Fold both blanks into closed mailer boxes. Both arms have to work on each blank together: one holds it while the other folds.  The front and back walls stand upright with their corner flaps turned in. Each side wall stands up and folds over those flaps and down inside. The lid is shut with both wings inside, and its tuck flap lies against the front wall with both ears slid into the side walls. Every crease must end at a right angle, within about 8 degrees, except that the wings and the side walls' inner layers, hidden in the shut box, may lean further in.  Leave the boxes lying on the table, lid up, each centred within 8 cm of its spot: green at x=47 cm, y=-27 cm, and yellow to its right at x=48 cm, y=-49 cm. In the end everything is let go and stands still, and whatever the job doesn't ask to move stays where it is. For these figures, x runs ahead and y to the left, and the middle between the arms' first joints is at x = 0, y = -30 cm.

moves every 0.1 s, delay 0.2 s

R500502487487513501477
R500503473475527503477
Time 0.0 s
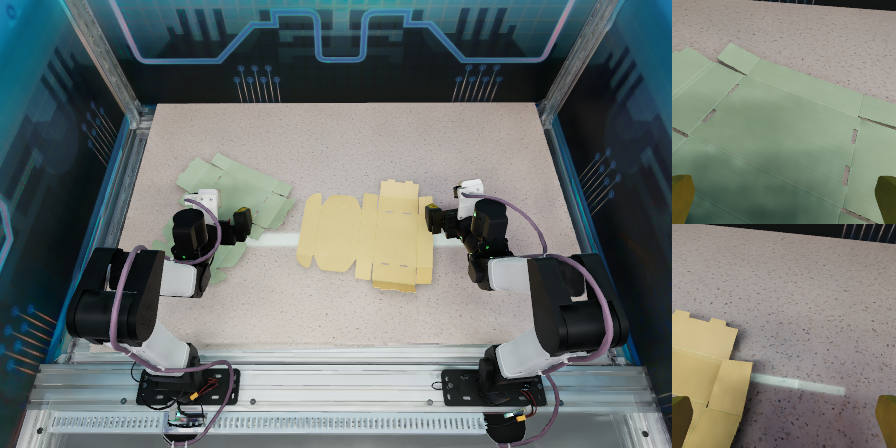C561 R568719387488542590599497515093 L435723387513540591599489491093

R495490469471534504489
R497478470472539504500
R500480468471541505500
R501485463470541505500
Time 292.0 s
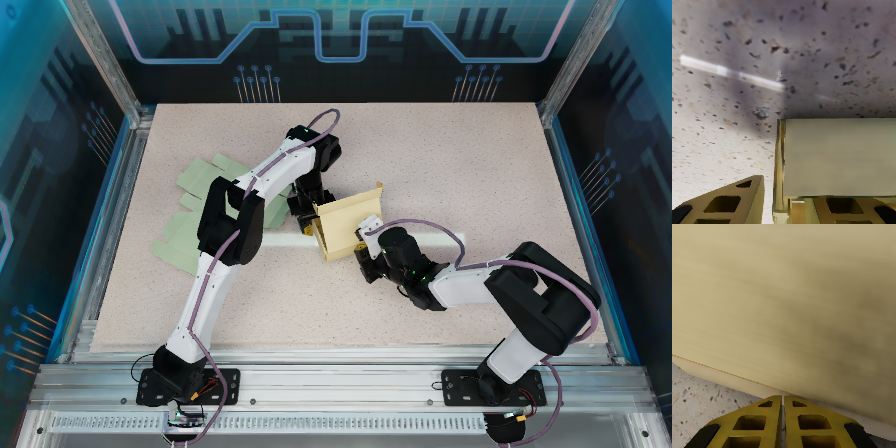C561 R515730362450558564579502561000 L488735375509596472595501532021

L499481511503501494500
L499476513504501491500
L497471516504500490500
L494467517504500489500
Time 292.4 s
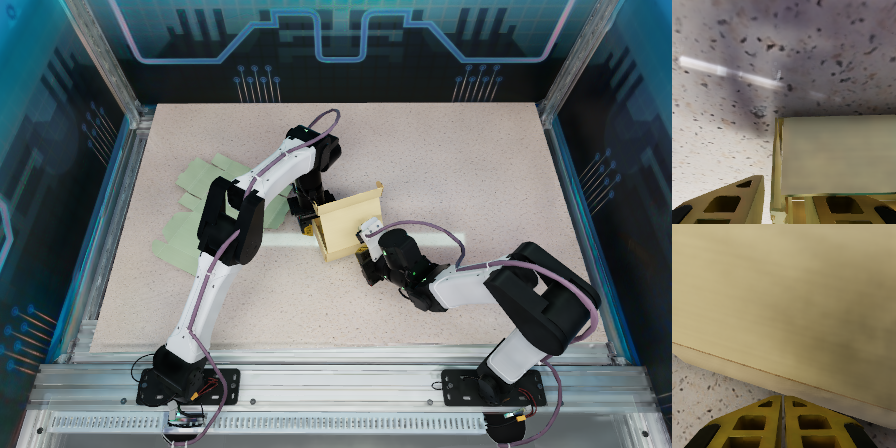C561 R515731362450559563579502561000 L489734376510596472595499531021

L494464519506499491500
L495466517507500493500
L497471511505500495500
L499476507504500496500
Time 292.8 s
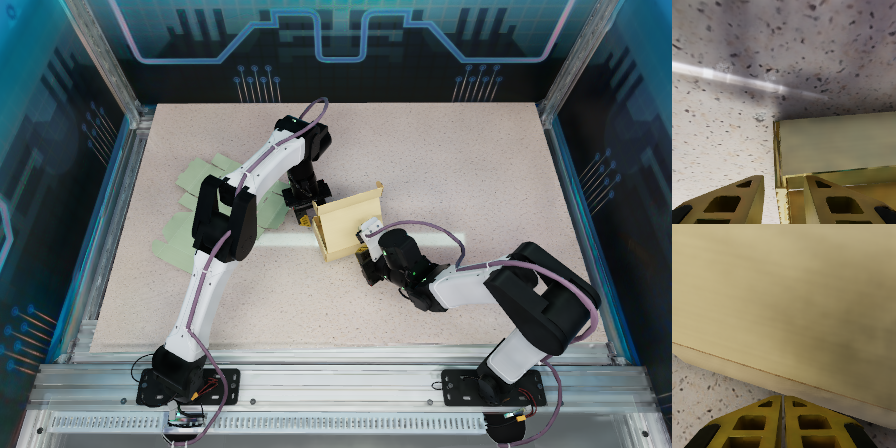C561 R515731362450559563579502561000 L487730381518595475594491531021

L499479505504500497500
L498482504503500497500
L497482512506499497495
L495481520508499497495
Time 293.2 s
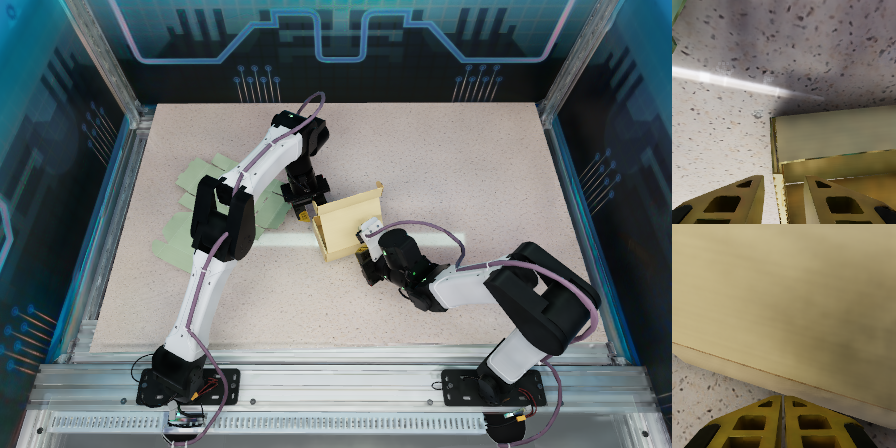C561 R515731362450559563579502561000 L487728382519595476595489531021

L494482527510498497491
L493485530510499497493
L495493522507499498500
L499500515504500498500
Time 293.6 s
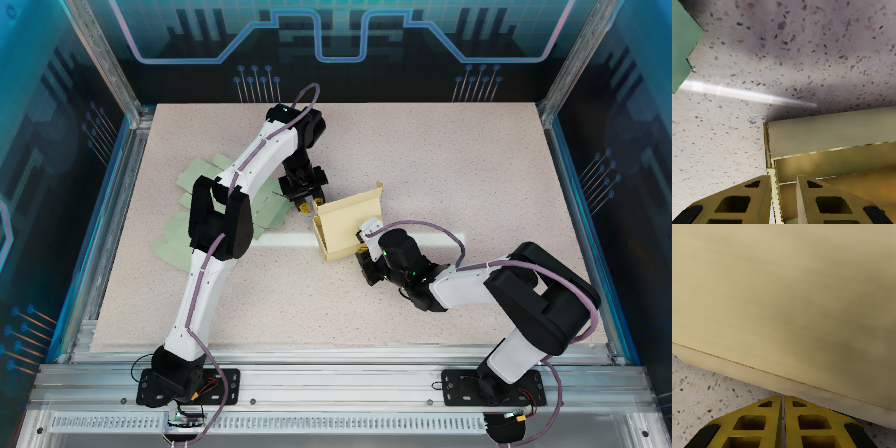C561 R515731362450559563580502561000 L487723388523596484594483531010

L510510512503501488495
L521513515505503477495
L526516517506503469495
L529503522511502464500
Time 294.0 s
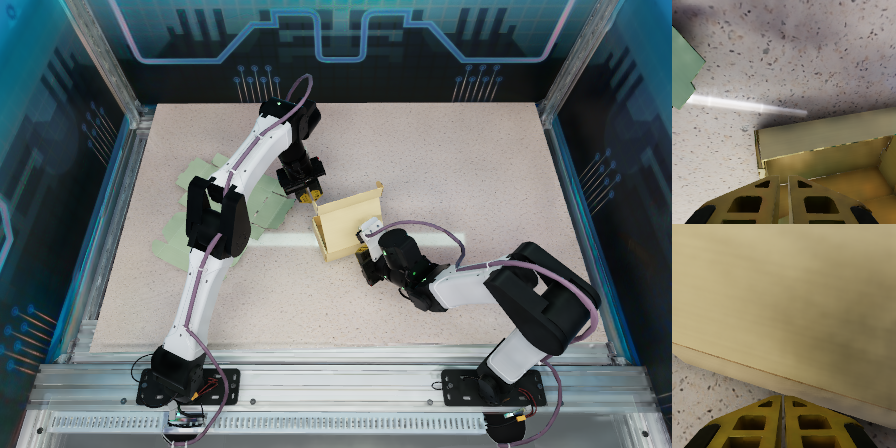C561 R515731362450559563580502560000 L488726389530594483592476531000

L534491526516501465500
L538485526518501468500
L539487523517502471505
L537493518514502473500
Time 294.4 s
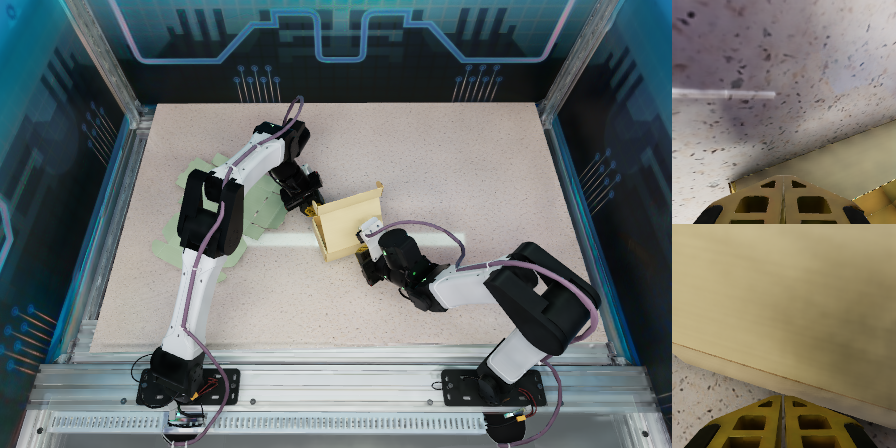C561 R515731362450559563580502560000 L492734389550585482584457532000

L527491514511501480500
L518486513509500487500
L513482513508500491500
L510482511507500493500
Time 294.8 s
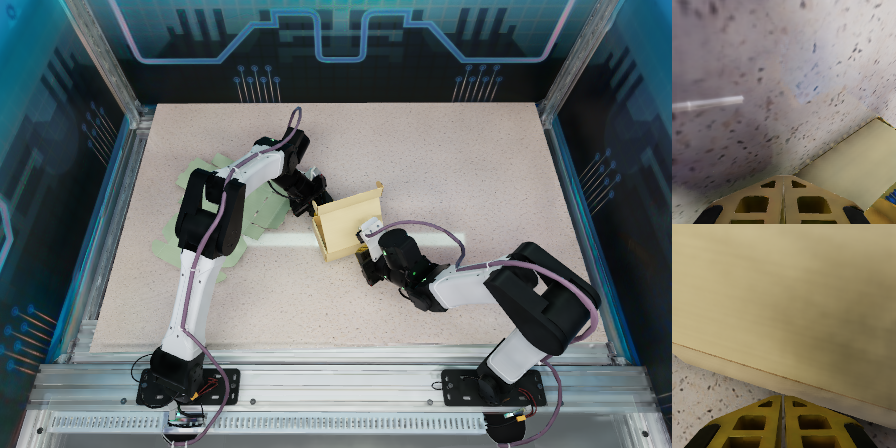C561 R515731362450559563580502560000 L499738391565575486575440529000

L509483509506500494500
L508484509506500494500
L508484509506500494500
L508484509506500495500
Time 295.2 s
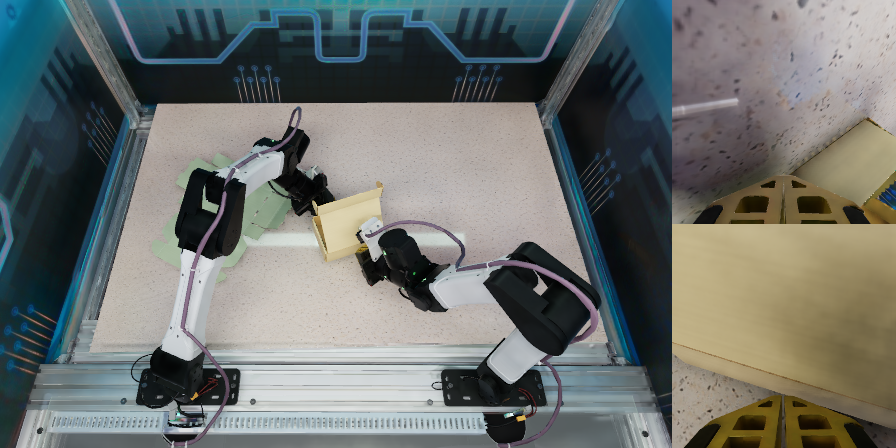C561 R515731362450559563580502560000 L500737391567573487573438528000

L506485507505500496500
L505487505504499497500
L504489504503499498500
L502494502
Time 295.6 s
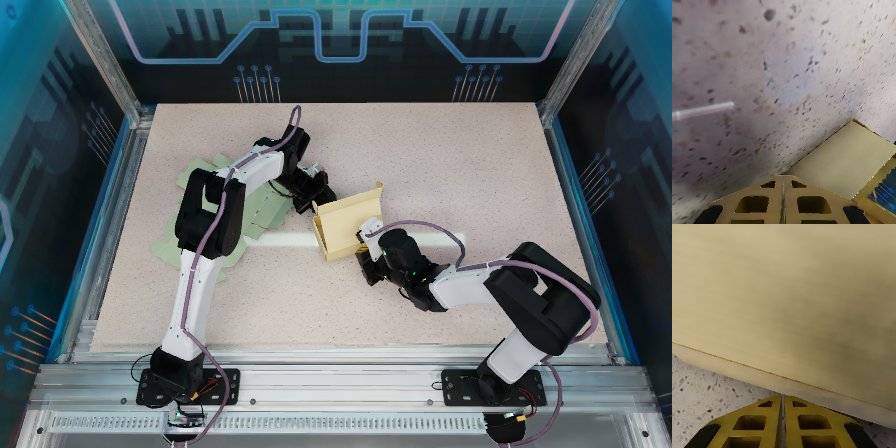C561 R515731362450559563580502560000 L501736393569572489572435526000

hold
L500505497
L500505497
L500505497
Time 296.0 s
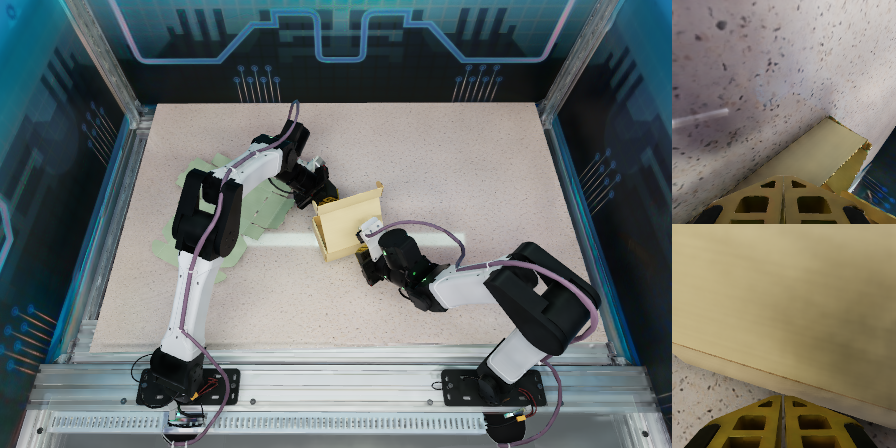C561 R515731362450559563580502560000 L502732394570571492570433525000

L499504498
L499504499
L499503499
L499503499
L499503499
L499503500
L499502500
L499502500
R498500501500498500500 L500502499
R496500502500497500500 L501501499500498500500
R495500503500496500500 L502501498
R494500505500496499500 L502499498500497500500
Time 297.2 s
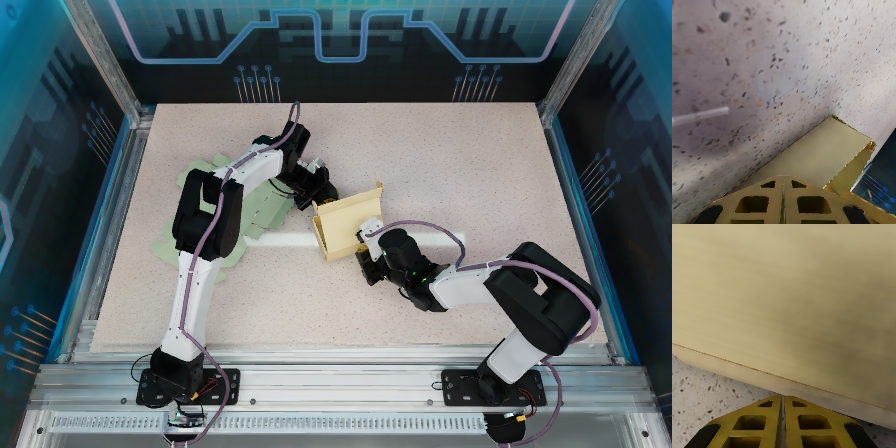C561 R515730362450559563580502561000 L502733394570571491570433525000

R494500506500496499500 L504493500502498500500
R494500507501497499500 L504490501504499499500
R494500508 L504488501504499499500
R494500509 L503488501505499499500
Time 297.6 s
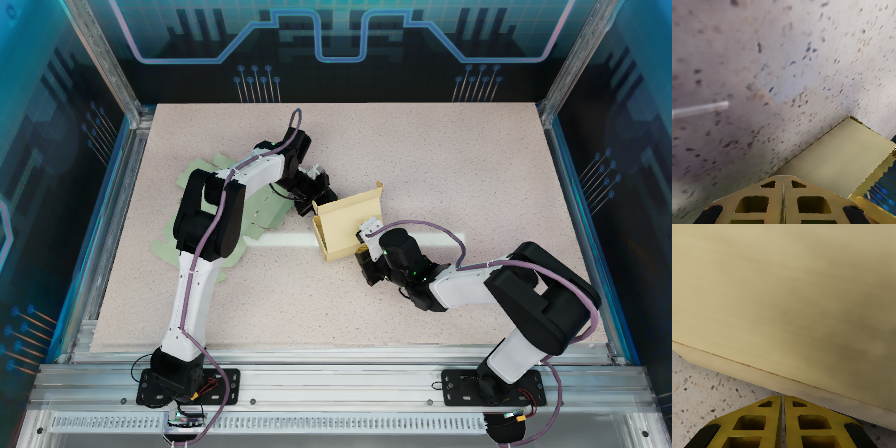C561 R515730362449559562579503562000 L502736391570571490570435529000

R494500510 L503488501504499499500
R494500510 L503488500504499499500
R494500509 L503488502504499500500
R494500508 L502488503504500500500
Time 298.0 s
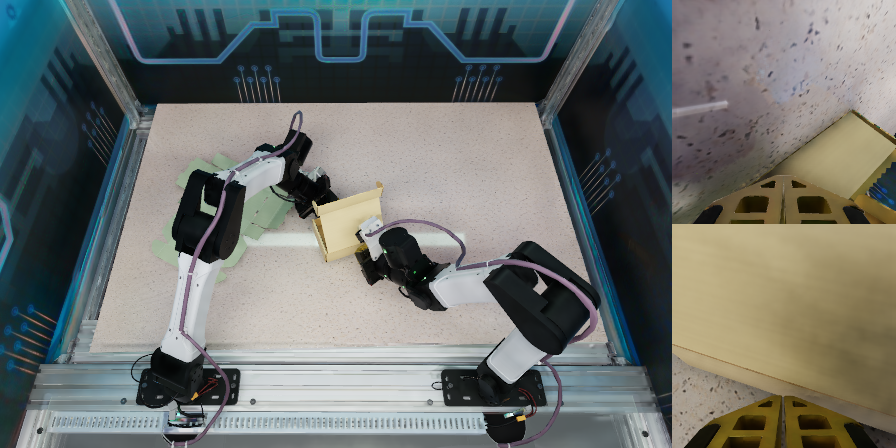C561 R515730362449559562579503562000 L503736390570571490570435529000

R494500508 L502489504504500500500
R494501508 L501489504504500500500
R496500505 L500489507504500500500
R498499501 L499488509503500499500
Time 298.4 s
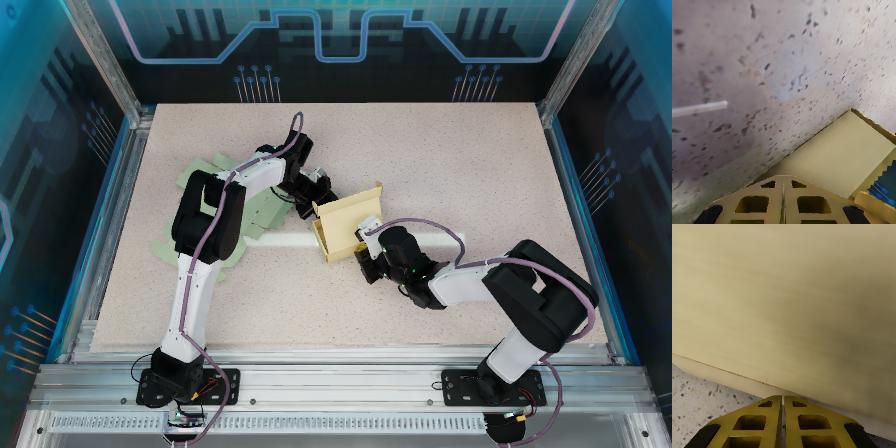C561 R514731363448559562578502563000 L503736390570571491570435529000

R499498500 L500489508
L500489507
L500490506
R499498500 L499491506
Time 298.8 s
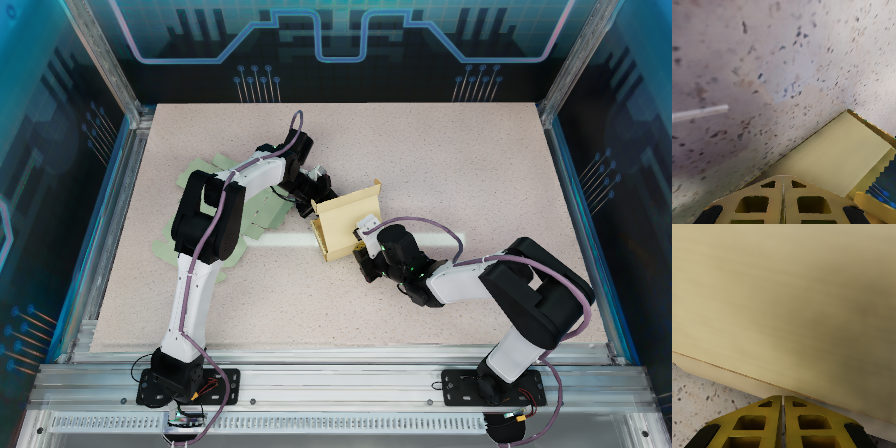C561 R514731364448559562578502563000 L503735391570571492570434528000

L499491506
L499491506
L500492504
L500495502
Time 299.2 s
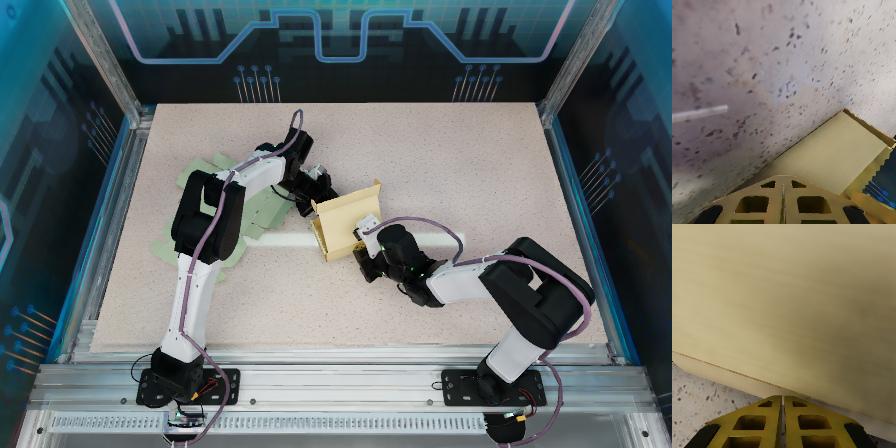C561 R514731364448559562577502563000 L503735391570571492570434528000

L500498500
L500498500
hold
hold
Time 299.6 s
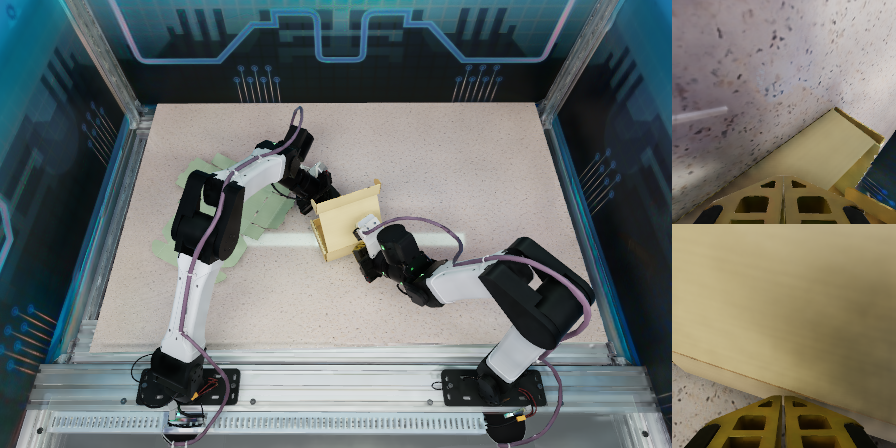C561 R514731364448559562577502563000 L503733391570571492570434526000

hold
R501499498 L499499503
R502498496 L498500505
R503498494 L497500508
R504498493 L495502509
R504500493 L495506506
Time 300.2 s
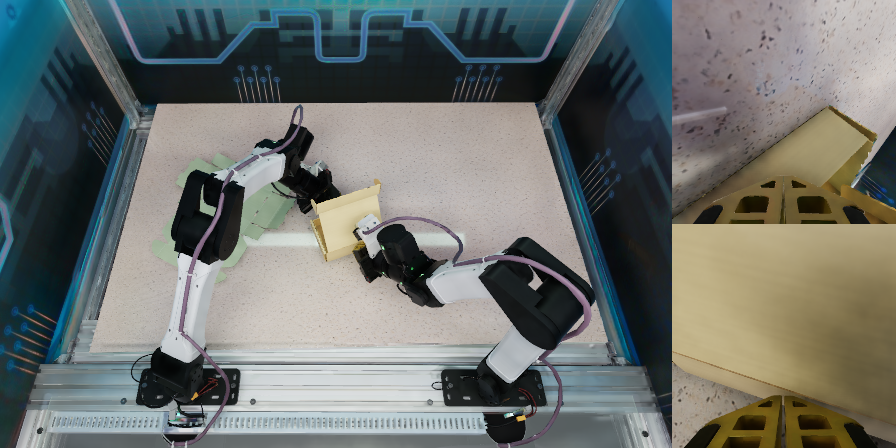C561 R514730364448559562577502563000 L504731393571570493569432525000

R505504492 L496512502
R505507492 L497516498496500502500
R505508492498500498500 L498517497496500502500
R505508492497500498500 L498517498497499502500
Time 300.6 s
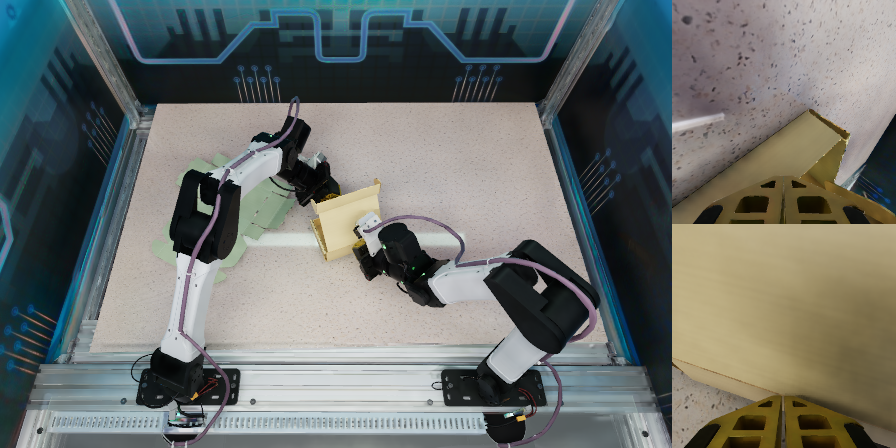C561 R513728364447557563577502563000 L503729395571570495569431524000

R505508492498500498500 L499517499497499502500
R505508492498500498500 L499517498497499502500
R505507493 L498516498496499502500
R503505496 L498514498497499501500
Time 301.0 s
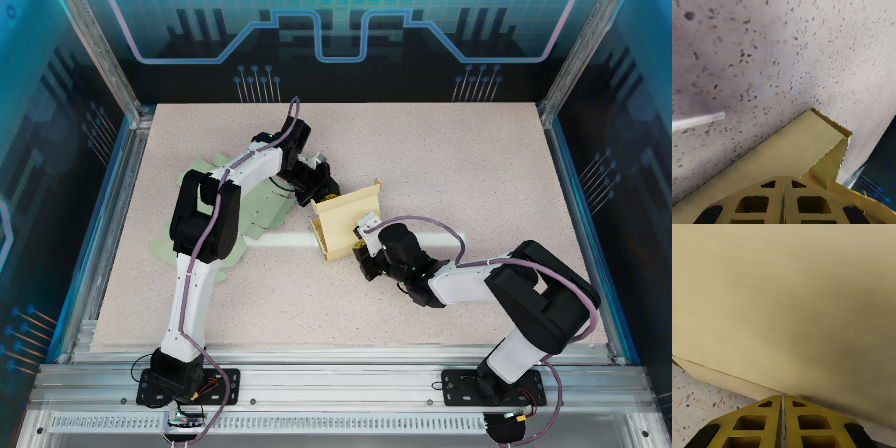C561 R514729363447558562577502564000 L503729395571570494569432524000

R502502498 L499508499
R502502499 L499503499
R502502499 L499502500
R501502499
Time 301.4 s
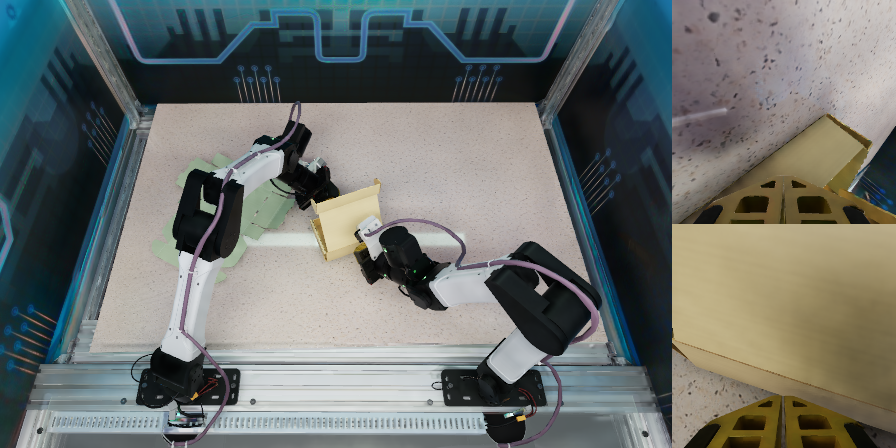C561 R514729362447558562577502564000 L503732394571570492570433526000

R501502499
hold
hold
hold
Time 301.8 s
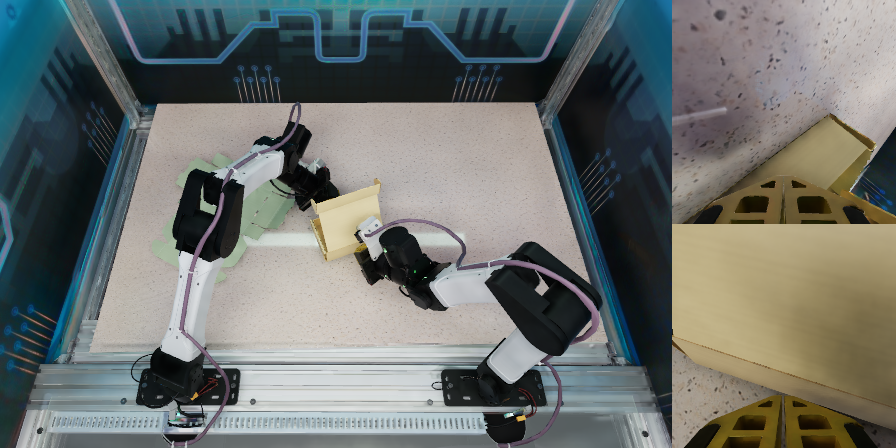C561 R515730362448559562577502564000 L503733394570571492570433527000

hold
hold
hold
hold
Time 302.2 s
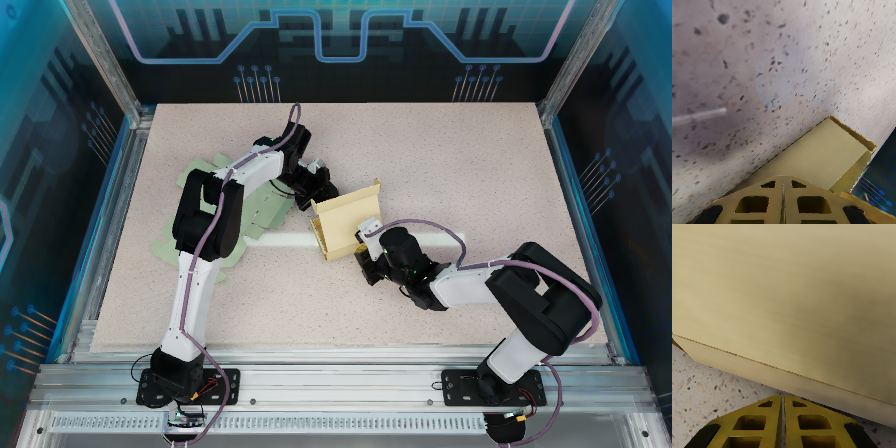C561 R515730362448559561577502564000 L502733394571570493569433527000

L498491500
L496482501499500498500
L498480499504509497500
L500478497509519496500
L505477495513527495500
L506484491513531496500
L505492487512531497500
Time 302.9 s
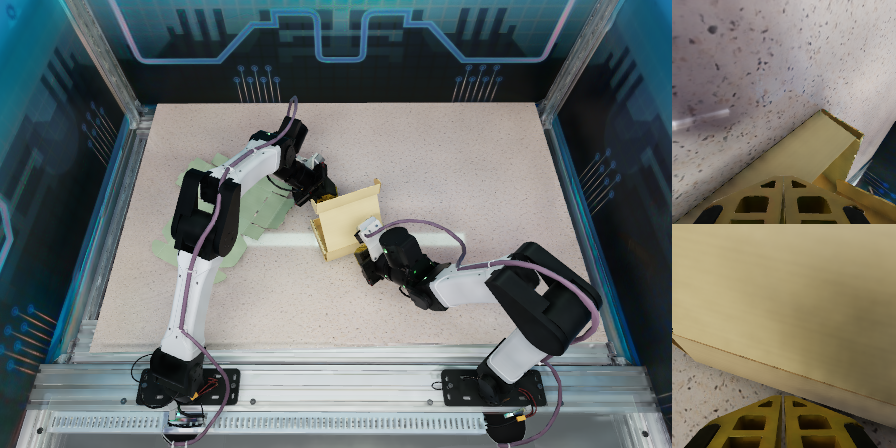C561 R515730362448559561577502564000 L502728397572569491570430514000

L505494485511531497500
L508495482507522498500
L511495480504513498500
L512497474500508499500
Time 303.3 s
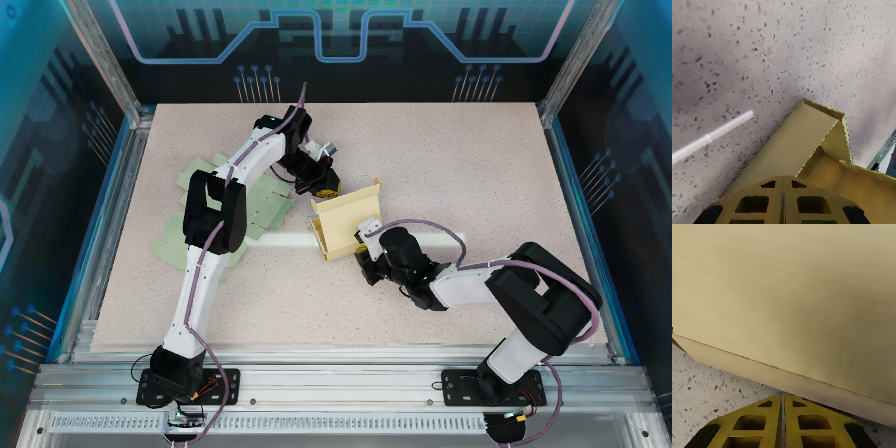C561 R515730362448559561577502564000 L503726398570570483568428486000

L515496472499506498500
L514483482504505497500
L512472493507504495500
L510472501508503495500
